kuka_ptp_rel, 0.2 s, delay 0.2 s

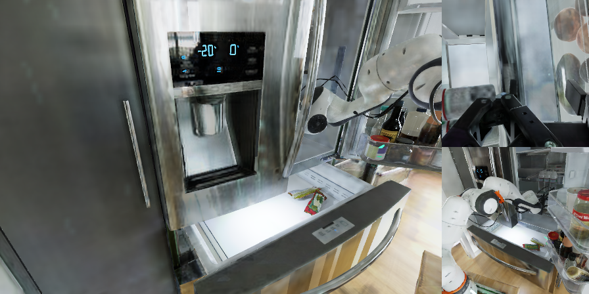R joints -28 40 3 -80 -143 159 58, 802 -389 417, 77 -60 -22, -17 15 -97, 57. Camera 268 547 747, 65 -63 -43, -70 -71 -2

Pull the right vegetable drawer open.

PTP_REL {A1 -0.20, A2 0.03, A3 0.23, A4 -0.02, A5 -0.13, A6 -0.07, A7 -0.04}
GRIP(55.7)
